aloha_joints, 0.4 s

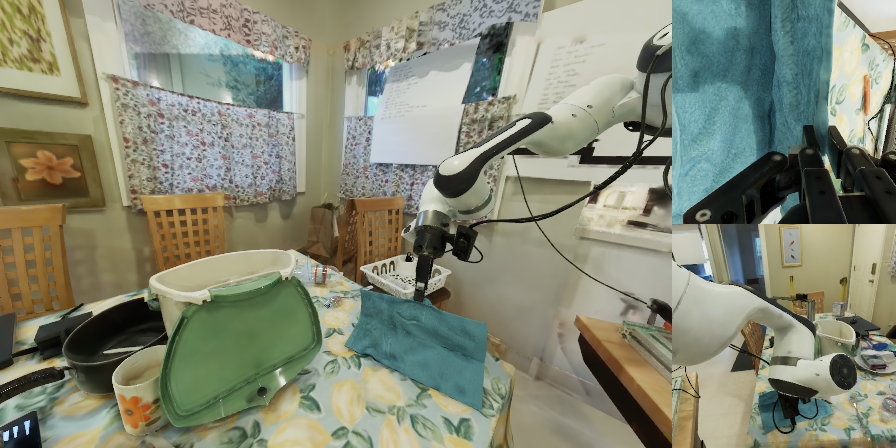R joints -80 54 54 -118 -3 130 -25, 505 -89 139, 1 72 -70, 3 70 72, 9. Camera 495 430 436, 39 -88 -27, -91 -41 4
[-1.390, 0.940, 0.948, -2.061, -0.047, 2.274, -0.434, 0.11]

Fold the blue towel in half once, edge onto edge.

[-1.323, 1.068, 0.838, -1.902, -0.104, 2.242, -0.509, 0.00]
